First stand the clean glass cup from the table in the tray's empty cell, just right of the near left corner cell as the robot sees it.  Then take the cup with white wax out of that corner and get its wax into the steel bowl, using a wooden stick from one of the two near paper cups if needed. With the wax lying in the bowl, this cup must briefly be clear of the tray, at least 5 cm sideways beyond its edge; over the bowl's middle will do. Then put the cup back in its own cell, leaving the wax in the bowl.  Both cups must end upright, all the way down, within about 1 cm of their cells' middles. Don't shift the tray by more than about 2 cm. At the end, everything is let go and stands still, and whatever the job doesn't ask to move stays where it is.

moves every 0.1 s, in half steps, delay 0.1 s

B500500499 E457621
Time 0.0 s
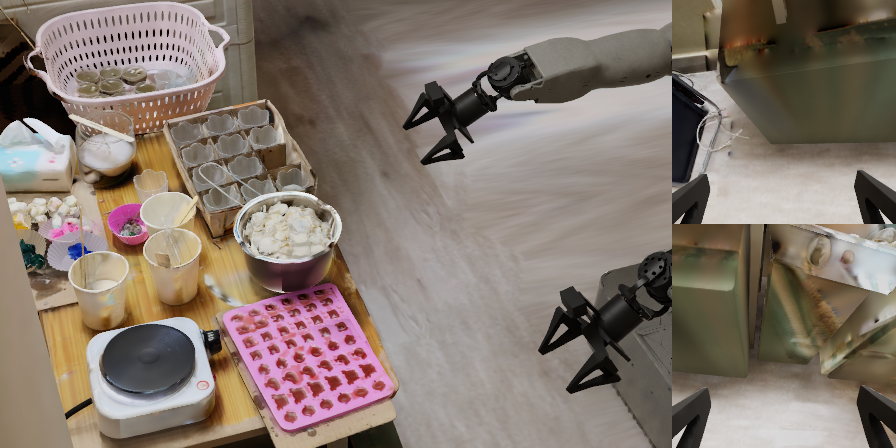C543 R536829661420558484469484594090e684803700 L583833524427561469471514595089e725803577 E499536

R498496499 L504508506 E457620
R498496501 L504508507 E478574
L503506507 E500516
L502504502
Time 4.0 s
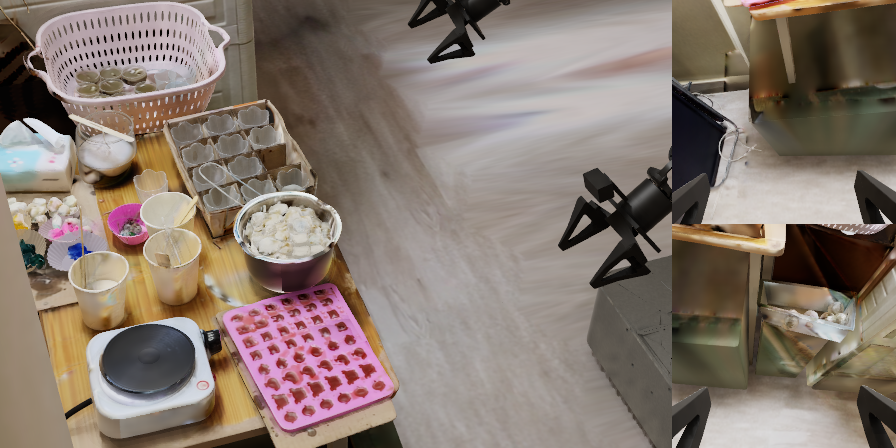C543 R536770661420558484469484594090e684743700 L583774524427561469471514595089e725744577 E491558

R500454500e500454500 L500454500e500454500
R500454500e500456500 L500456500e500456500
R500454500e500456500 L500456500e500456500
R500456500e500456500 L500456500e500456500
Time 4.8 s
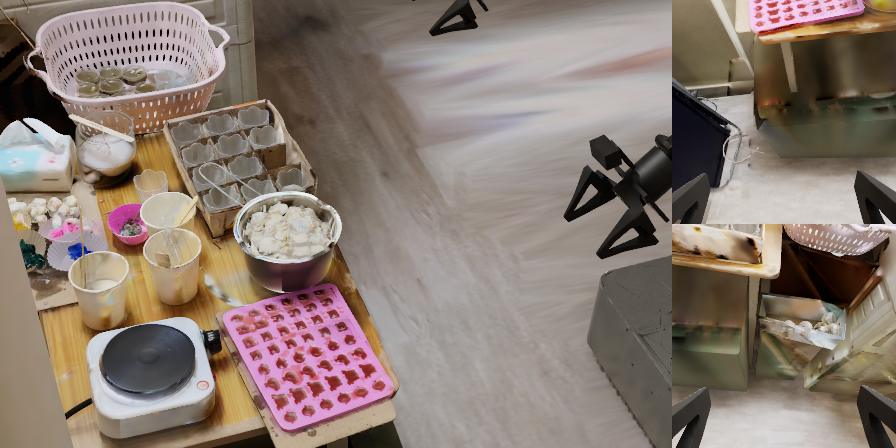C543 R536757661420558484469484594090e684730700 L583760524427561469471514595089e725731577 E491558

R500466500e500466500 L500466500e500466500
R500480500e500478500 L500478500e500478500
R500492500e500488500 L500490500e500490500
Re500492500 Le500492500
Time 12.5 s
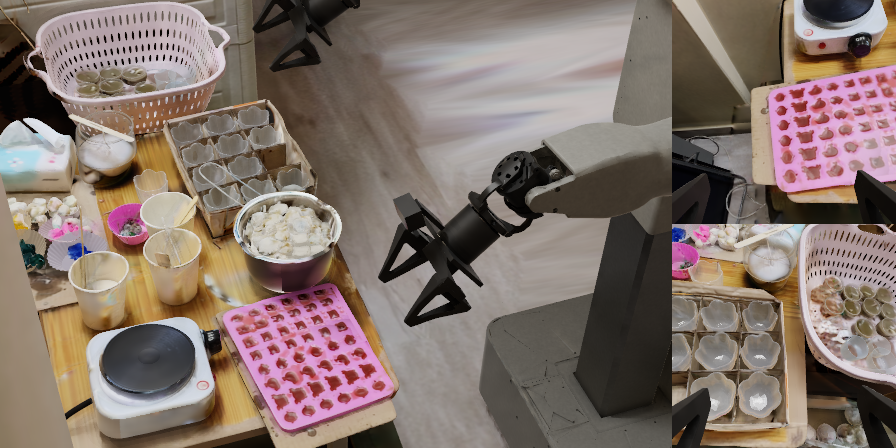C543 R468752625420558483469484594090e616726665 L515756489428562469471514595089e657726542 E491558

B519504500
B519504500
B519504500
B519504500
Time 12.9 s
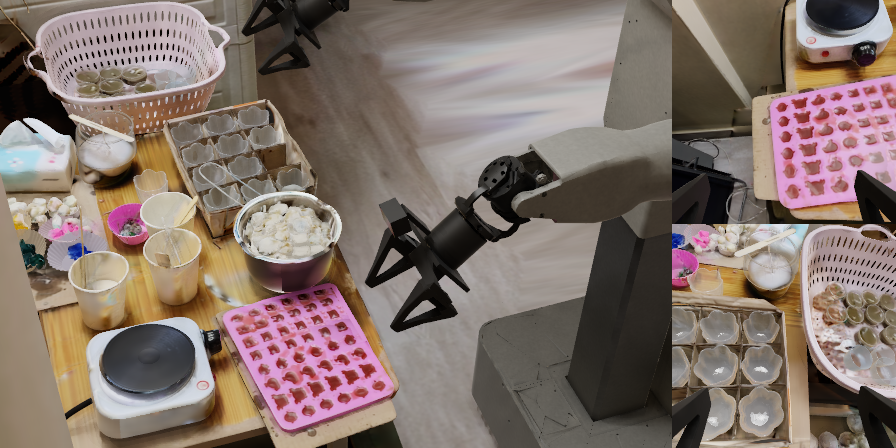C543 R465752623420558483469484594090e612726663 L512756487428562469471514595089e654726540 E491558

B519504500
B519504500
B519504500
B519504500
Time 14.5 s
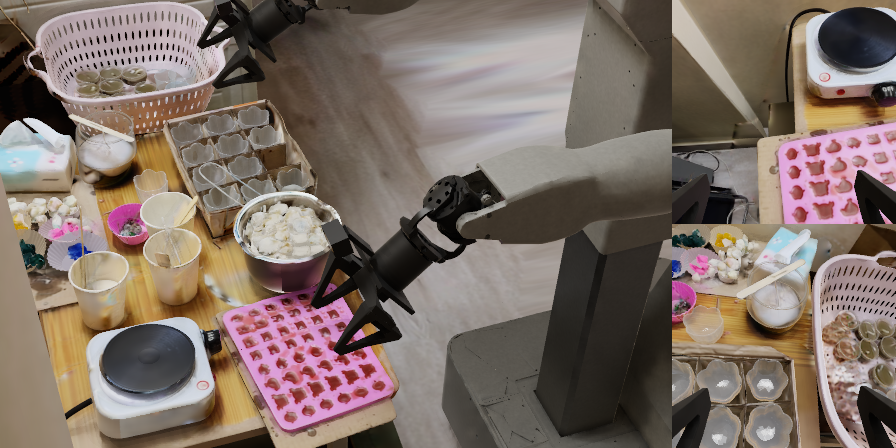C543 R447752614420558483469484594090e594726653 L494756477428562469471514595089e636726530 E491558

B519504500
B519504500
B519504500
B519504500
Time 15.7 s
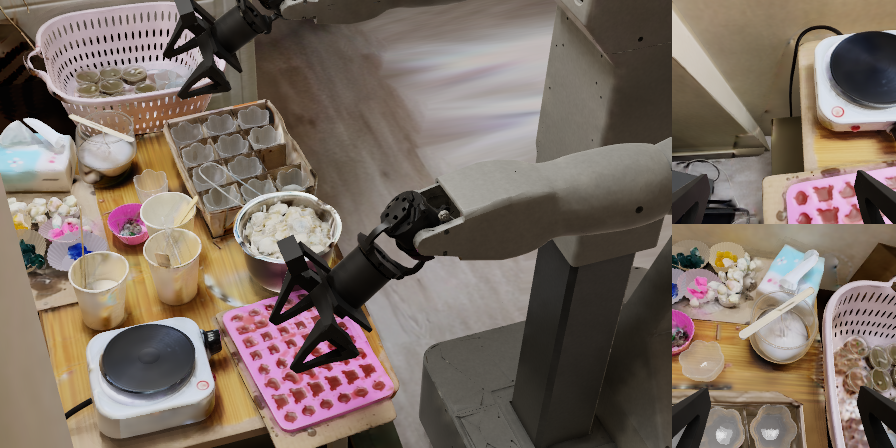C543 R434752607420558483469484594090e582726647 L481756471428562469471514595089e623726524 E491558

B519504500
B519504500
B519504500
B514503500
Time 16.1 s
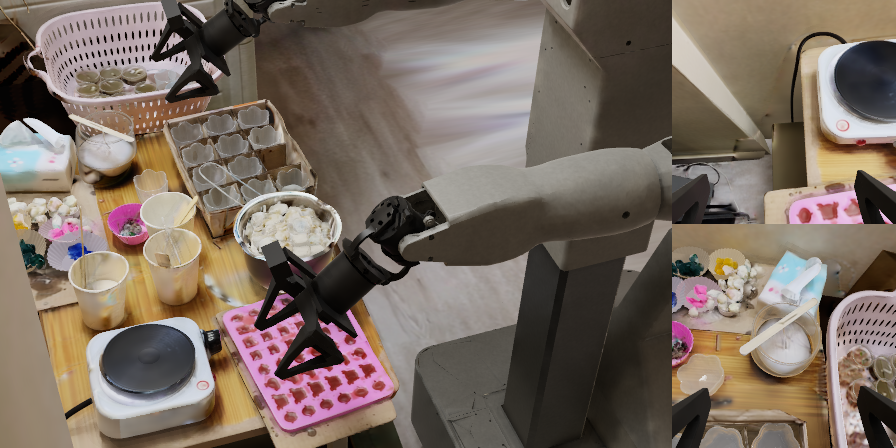C543 R429752605420558483469484594090e577726644 L476756468428562469471514595089e618726521 E491558

B510502500
B505502500
hold
hold
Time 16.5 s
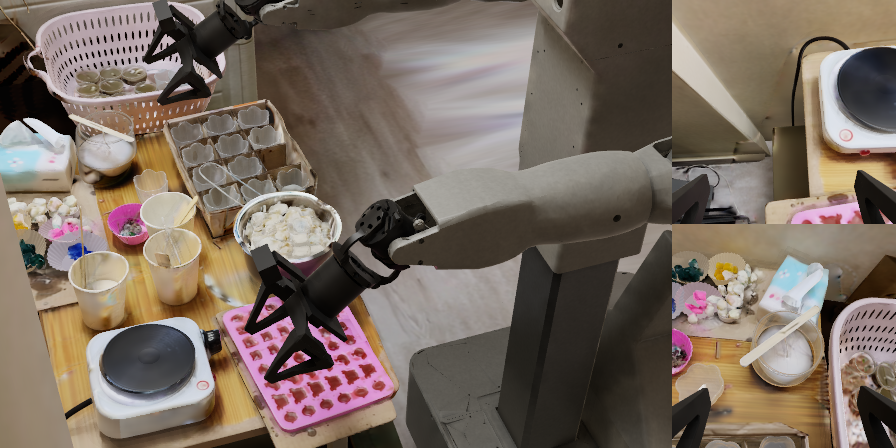C543 R427752604420558483469484594090e575726643 L474756467428562469471514595089e616726520 E491558

hold
R498498498502496498460
R497500493505492497460
R496502489511482494460
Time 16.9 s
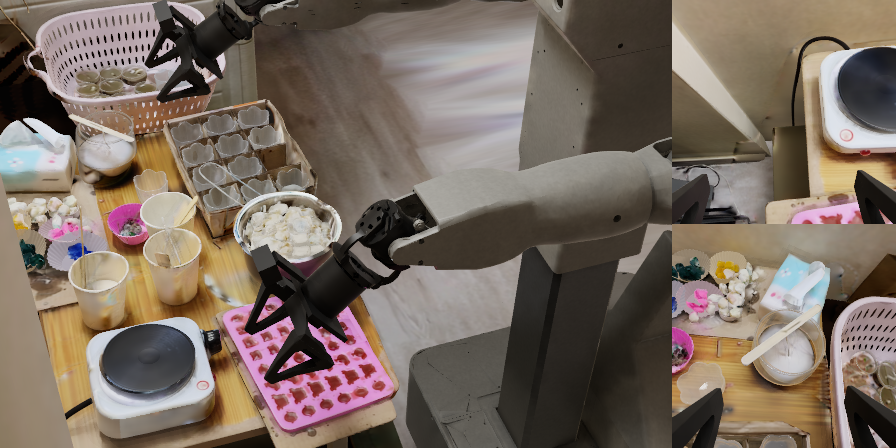C543 R428753603421559482467483593053e573725645 L474756467428562469471514595089e616726520 E491558

R492504487516474490470
R484498489520472491486
R479496492522472491500
R481498493520472489500
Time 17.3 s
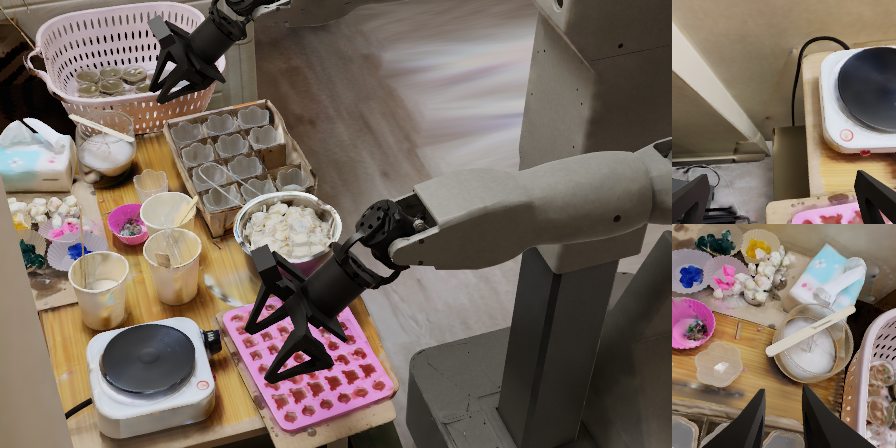C543 R428755598431568475447477582022e565723655 L474756467428562469471514595089e616726520 E491558

R484500489520470489500
R481498493520472491500
R479496492520472491500
R479496492522472491500
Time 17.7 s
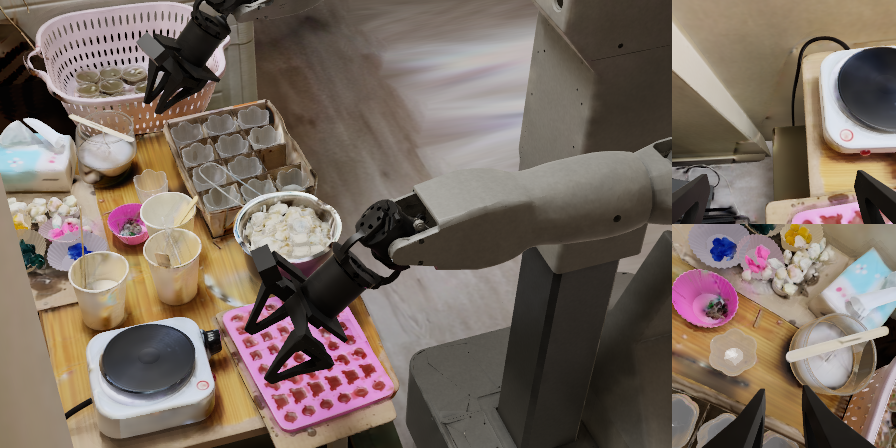C543 R427758593444577470429474565022e551717665 L474756467428562469471514595089e616726520 E491558

R479496490522470491500
R477492492520472491500
R475490494520472491500
R473490493519472493500
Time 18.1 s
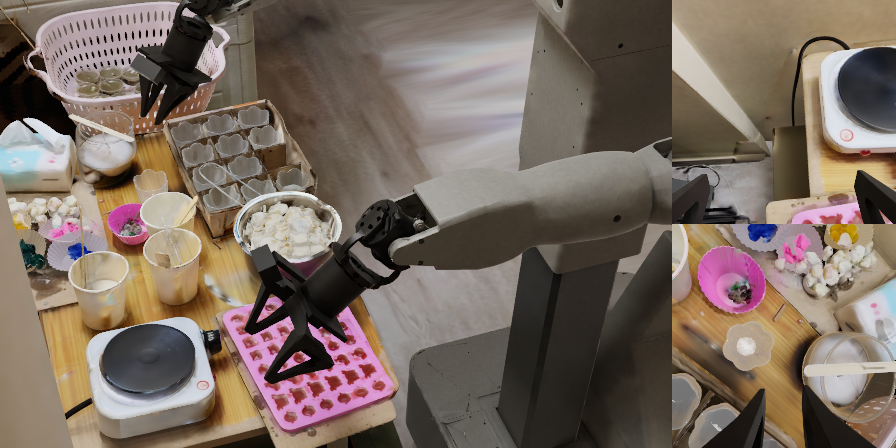C543 R427760589458586470414473544022e536709670 L474756467428562469471514595089e616726520 E491558

R473490491517472493500
R475492490518472491500
R476492488520472491500
R474488486517472493500e439464476
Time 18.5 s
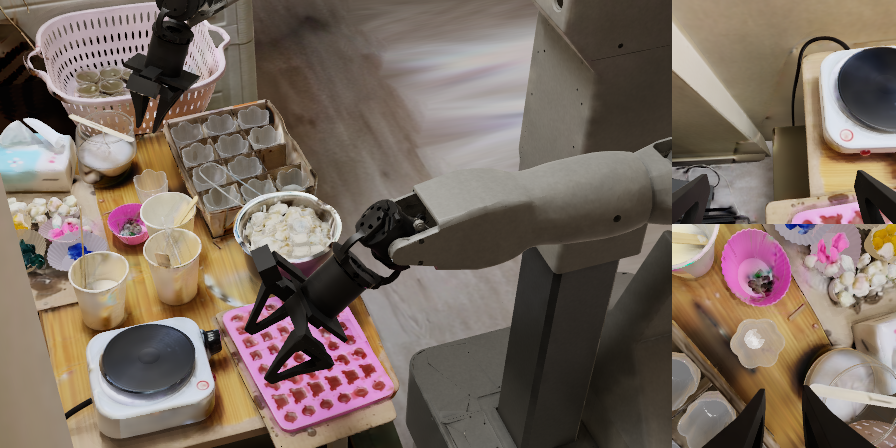C543 R426763586472593474405477521022e523701670 L474756467428562469471514595089e616726520 E491558

R474486486517470493500e444466470
R479492482518472491500
R484496477518472489500
R482494473516470490500
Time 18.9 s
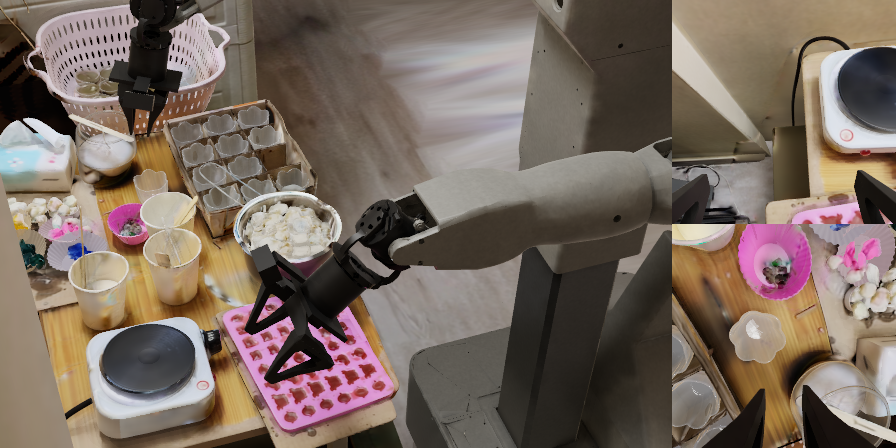C543 R424764584485597483401484497022e512695665 L474756467428562469471514595089e616726520 E491558

R480490474516470490500
R479492478516470490500
R481494479516470490500
R487502482516474490500
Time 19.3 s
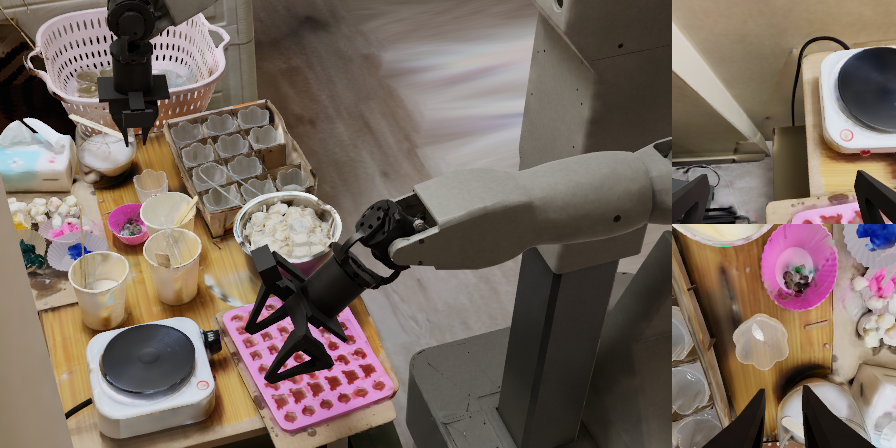C543 R422765581496600492404494474022e504690656 L474756467428562469471514595089e616726520 E491558

R490510484516476490500
R494516489509484495500
R495516493502492498500
R498516498
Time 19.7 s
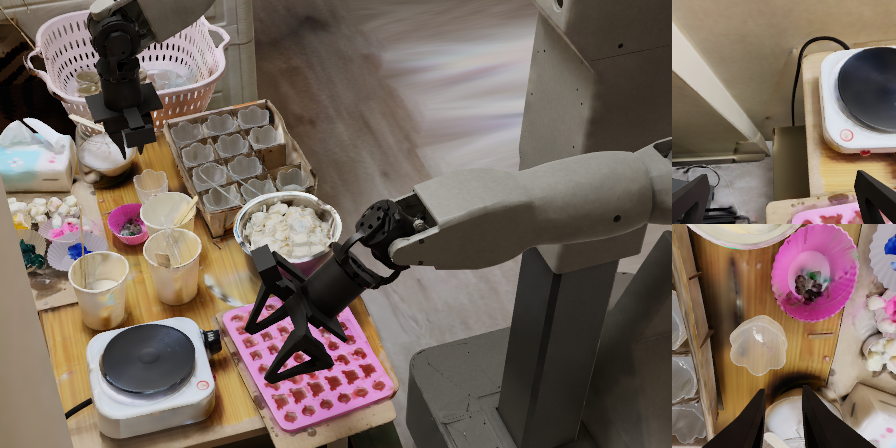C543 R421768577501600498407500462022e500688648 L474756467428562469471514595089e616726520 E491558

R497516504502498498500
R500516502
R500514498
R503512496
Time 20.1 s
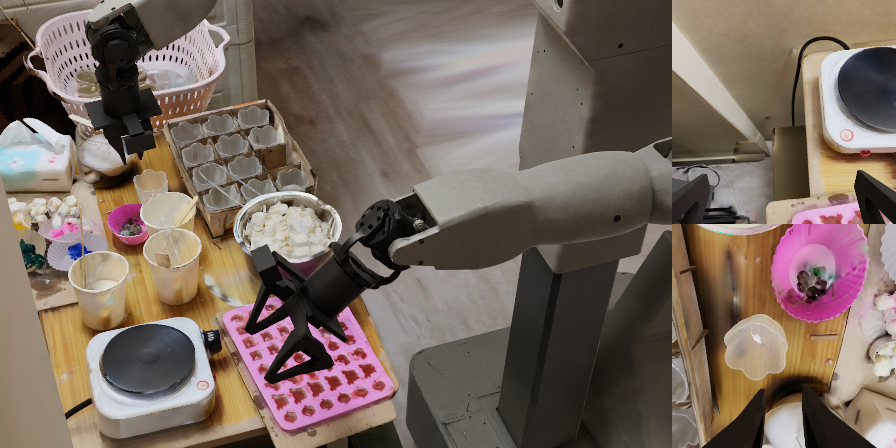C543 R420772580501600500407501462022e500688646 L474756467428562469471514595089e616726520 E491558

R503512496
R502508500
hold
hold
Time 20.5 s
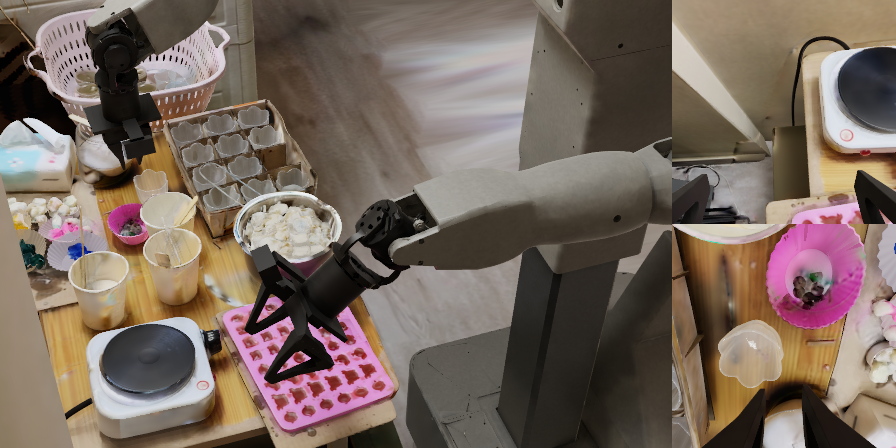C543 R420773579501600499408501462022e500689645 L474756467428562469471514595089e616726520 E491558

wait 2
R502506500
R504512501
R506526501
R510538502
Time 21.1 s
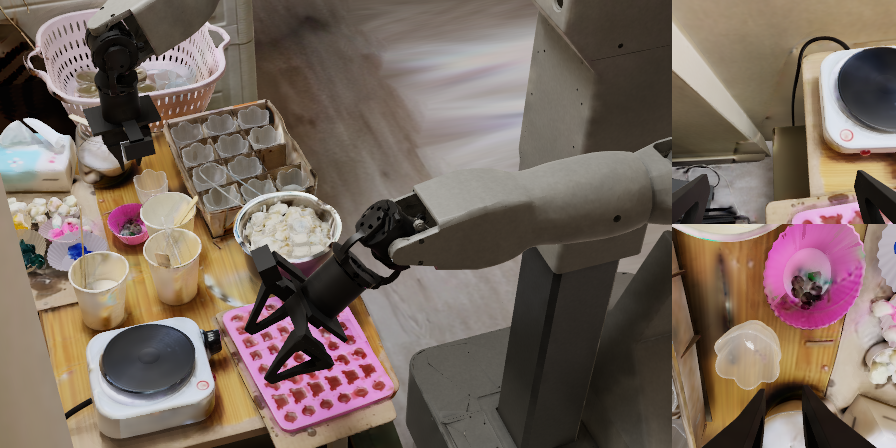C543 R419774579500600499408499462022e501689644 L474756467428562469471514595089e616726520 E491558

R512544502
R512544502
R506534501
R504524499
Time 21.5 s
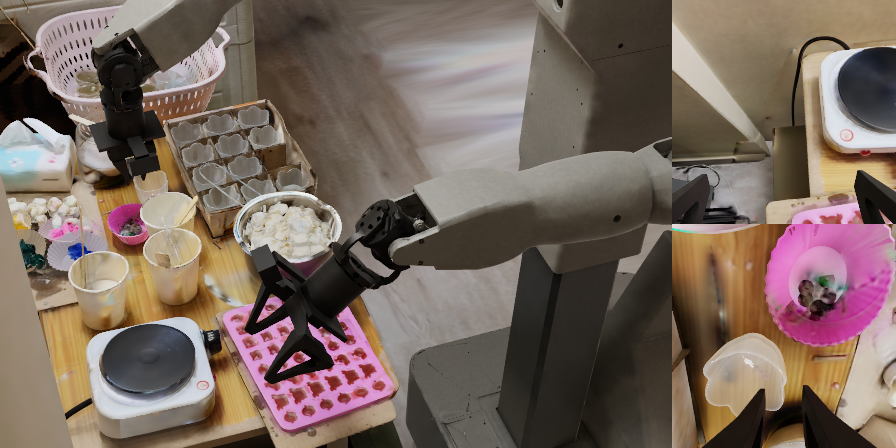C543 R420783579500600499408500462022e502691641 L474756467428562469471514595089e616726520 E491558

R502516498
R502512498
R504506501502500500478
R504502501502500500478
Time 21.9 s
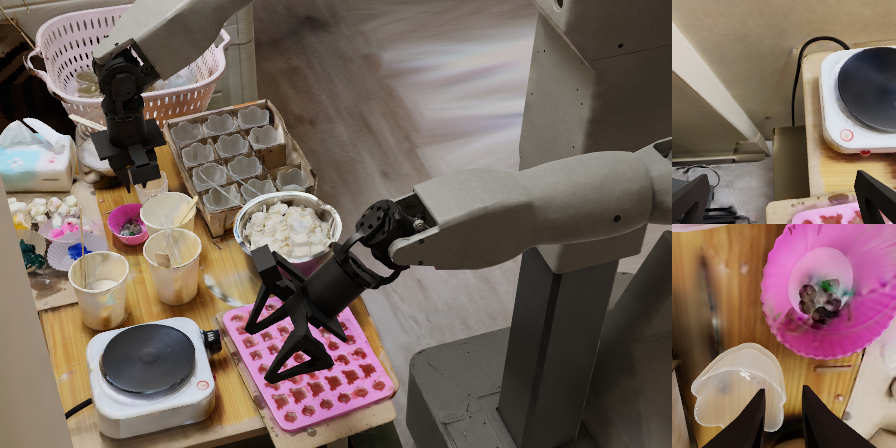C543 R420785579500600500408500461009e502692639 L474756467428562469471514595089e616726520 E491558

R502500502500500500492
hold
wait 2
R502496502
R502490502
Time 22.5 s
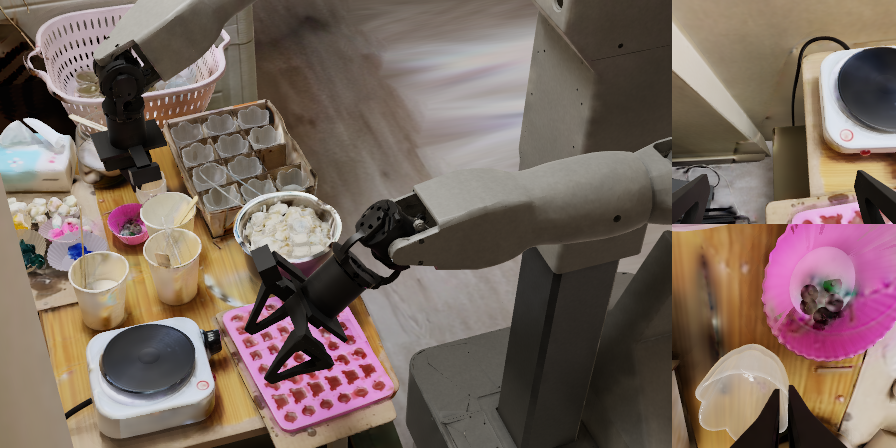C543 R420785579500600500408500461005e502692639 L474756467428562469471514595089e616726520 E491558

R501470504
R496450510
R496424513500498500496
R498406514
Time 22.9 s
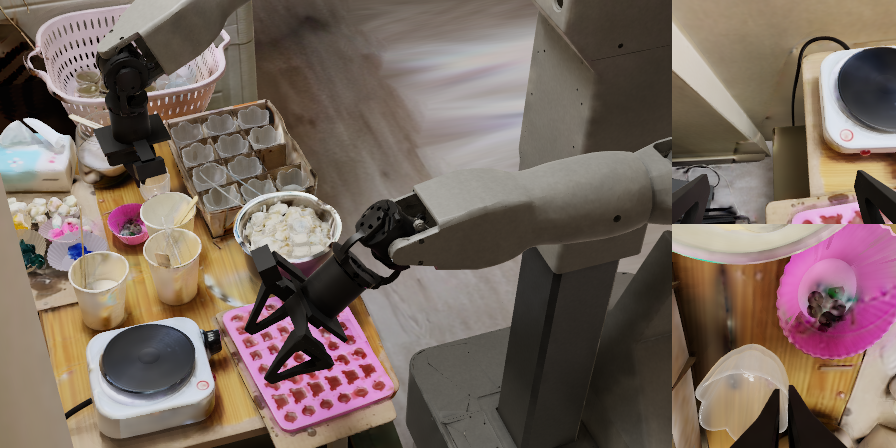C543 R423779579501600500409501459005e502690645 L474756467428562469471514595089e616726520 E491558

R514404512500488500496
R524404512500478502496
R542426515500472502496
R554448517500470502496
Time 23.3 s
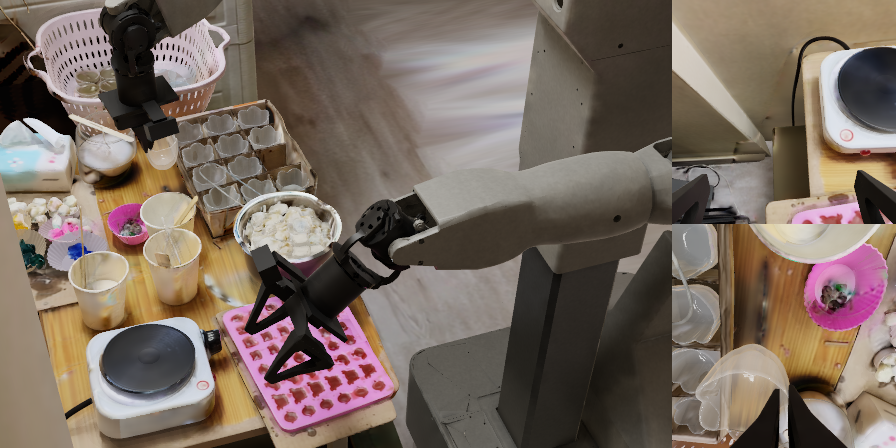C543 R429762580501600499414500448005e501687657 L474756467428562469471514595089e616726520 E491558

R544470517502478500496
R546482518502480500496
R562494518502476500496
R565498513500476498496
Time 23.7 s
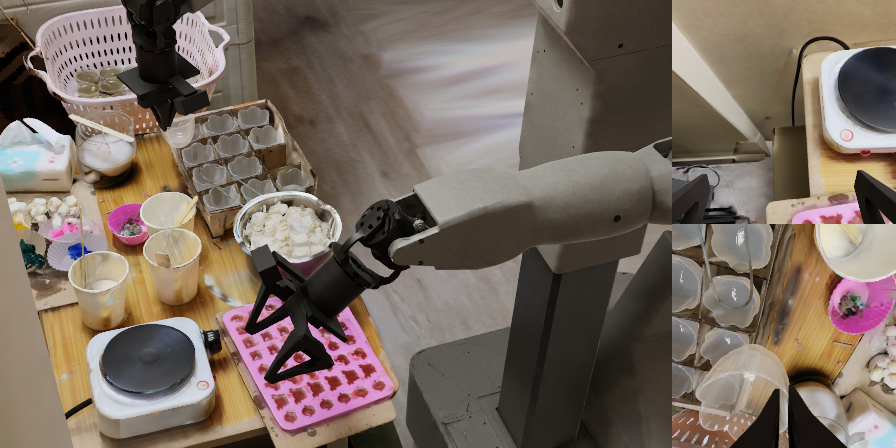C543 R438757582499600499425499434005e503684667 L474756467428562469471514595089e616726520 E491558

R562498518500476498496
R564494519502474500496
R556492517502478500496
R558496516500478500496
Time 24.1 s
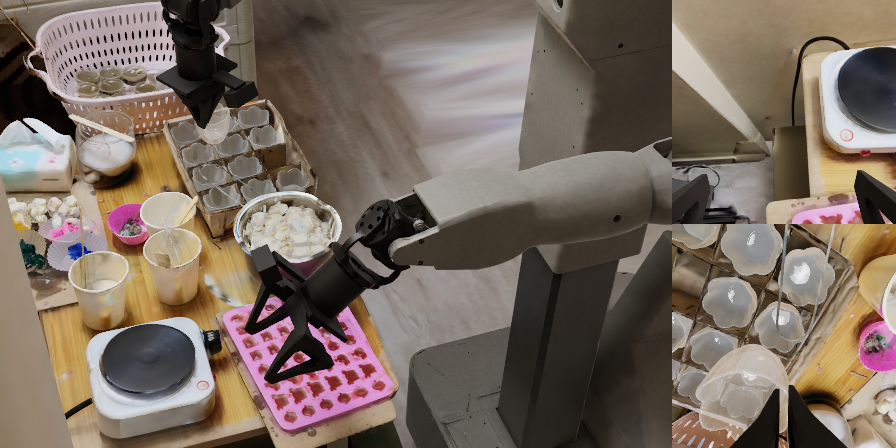C543 R450757584500600499435500424005e506683674 L474756467428562469471514595089e616726520 E491558

R564498517500474500496
R560498518500478500496
R554508517502478500496
R551512512502478500496
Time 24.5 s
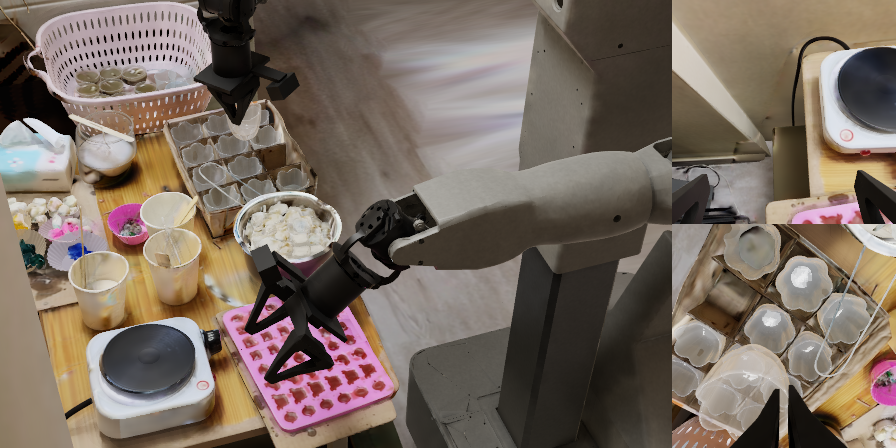C543 R462758586501600500449500414005e510682681 L474756467428562469471514595089e616726520 E491558

R547510510500480500496
R531506507500488500496
R517510509500492500496
R511514506500494500496
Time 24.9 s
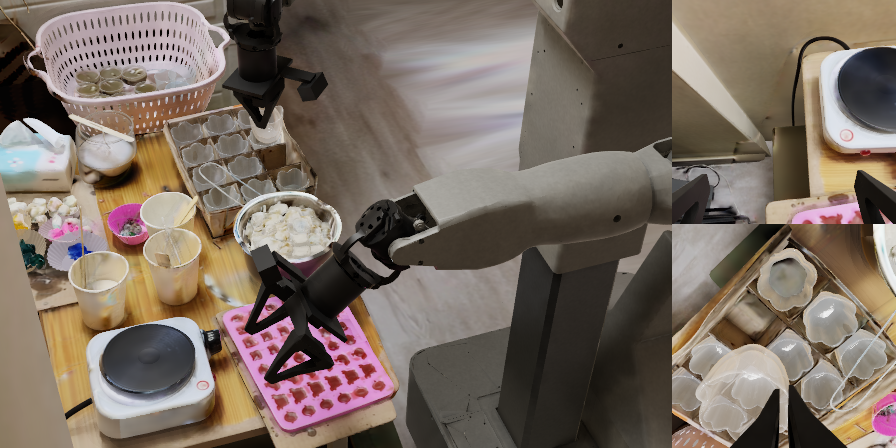C543 R471761587500600500460500408005e512682685 L474756467428562469471514595089e616726520 E491558

R511516506500494500496
R513516506
R511512506502496500496
R507506505
